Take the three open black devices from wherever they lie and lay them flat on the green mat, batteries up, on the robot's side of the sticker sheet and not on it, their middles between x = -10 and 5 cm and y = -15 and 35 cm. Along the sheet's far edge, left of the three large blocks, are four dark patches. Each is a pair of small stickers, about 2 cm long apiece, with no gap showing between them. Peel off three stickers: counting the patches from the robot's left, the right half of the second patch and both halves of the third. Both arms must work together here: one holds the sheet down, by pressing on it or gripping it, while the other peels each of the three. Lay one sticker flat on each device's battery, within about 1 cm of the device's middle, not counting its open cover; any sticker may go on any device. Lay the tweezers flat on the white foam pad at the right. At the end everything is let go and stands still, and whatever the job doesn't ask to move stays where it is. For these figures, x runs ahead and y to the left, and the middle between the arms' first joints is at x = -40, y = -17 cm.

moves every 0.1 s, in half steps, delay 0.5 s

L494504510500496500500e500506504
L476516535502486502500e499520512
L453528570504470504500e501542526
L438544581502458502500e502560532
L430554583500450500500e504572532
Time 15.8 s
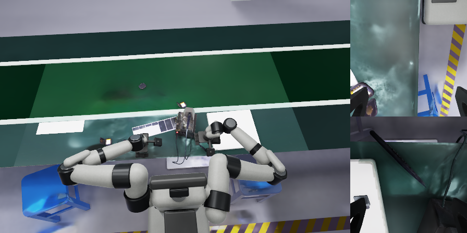C560 R546786374498600503400498495089e608730315 L457788366501600499503499400089e403701312

L429562569498446498500e507578528
L438562549496448494500e509574520
L451556526494458494500e507562512
L470540509494474496500e506540506
L492522498496490498500e502518502
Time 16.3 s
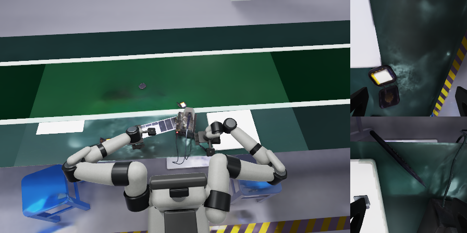C560 R546786374498600503400498495089e608730315 L446792383497600504526504404089e404709317

L502510494
L504504496
L502504496
L502504496
L500504496
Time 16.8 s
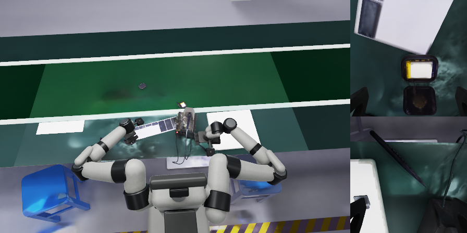C560 R546786374498600503400498495089e608730315 L432802393498600501559502419089e406722322

L500504498
L498502498
hold
hold
hold
hold
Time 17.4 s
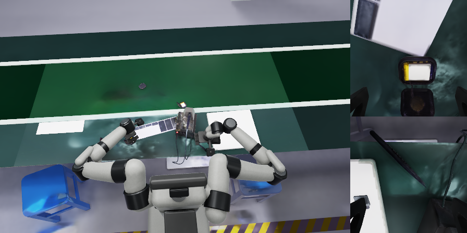C560 R546786374498600503400498495089e608730315 L432803393499600501559501419089e406723322

L502514498500500500475
L504532494500500500475
L505542488500502498486
L502542490
L498524494
L498514500
L500510504
L500514504
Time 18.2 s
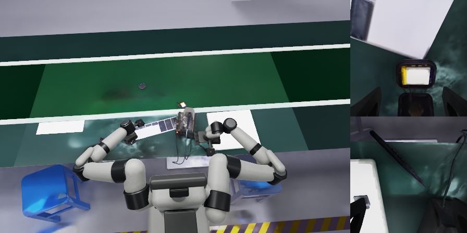C560 R546786374498600503400498495089e608730315 L433806392499600501559501419062e406725321

L498516502
L498512504
L498508504
L498504504500500502475
L498502504500500502475
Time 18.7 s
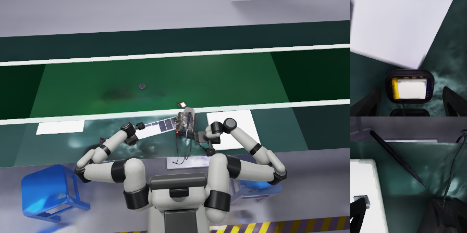C560 R546786374498600503400498495089e608730315 L433812391500600501559500419063e406728321

L500504500500502502485
L500502500500502502490
L500502500500502502490
L500502498500500500490
L500490498
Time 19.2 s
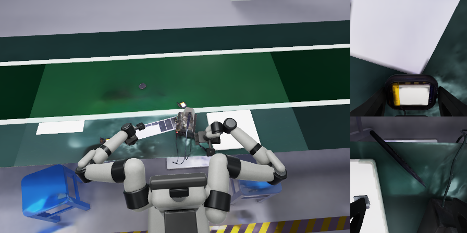C560 R546786374498600503400498495089e608730315 L433813391500600501559501419051e407730321

L500476498
L500478500
L498486500
L498494496
L500496496
L500496496
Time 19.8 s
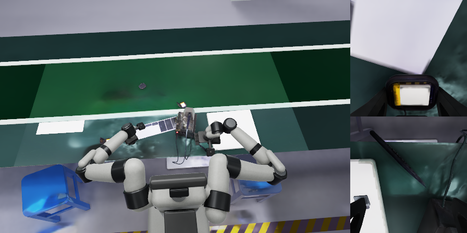C560 R546786374498600503400498495089e608730315 L433813392499600502559502419049e407730321

L500496496
hold
hold
hold
hold
hold
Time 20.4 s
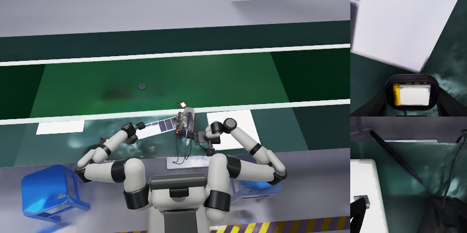C560 R546786374498600503400498495089e608730315 L433811392499600502559502419049e406728320

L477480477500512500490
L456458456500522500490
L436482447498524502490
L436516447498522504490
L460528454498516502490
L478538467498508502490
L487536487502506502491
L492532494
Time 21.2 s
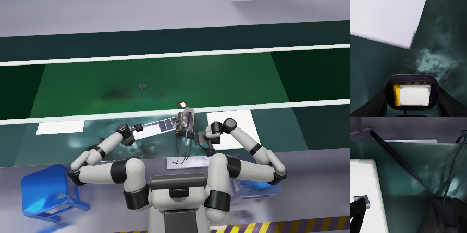C560 R546786374498600503400498495089e608730315 L429806387500600502550502413049e402721316

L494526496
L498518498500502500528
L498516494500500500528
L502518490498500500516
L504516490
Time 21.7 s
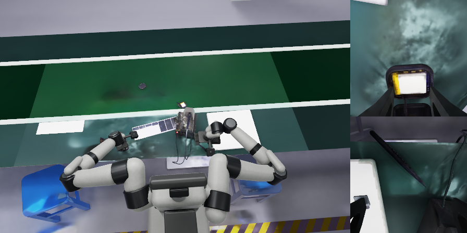C560 R546786374498600503400498495089e608730315 L422811380500600501541501409036e399716309

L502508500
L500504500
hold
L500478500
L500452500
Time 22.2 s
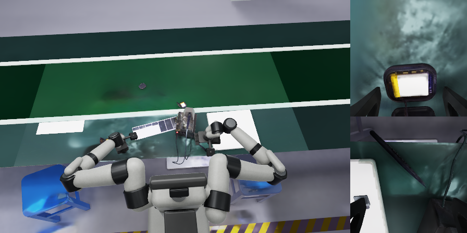C560 R546786374498600503400498495089e608730315 L421813379499600501541501409063e399717309

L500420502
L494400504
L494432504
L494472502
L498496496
